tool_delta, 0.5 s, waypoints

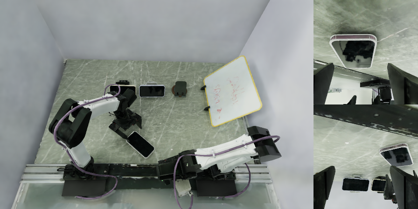R 113 876 243, -8 96 26, -94 1 -34, 87. L -72 911 388, 19 97 -13, 64 -2 77, 87. Camera 965, 4 85 52, 100 -5 0

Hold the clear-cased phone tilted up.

R500500500 L494490502504497500501
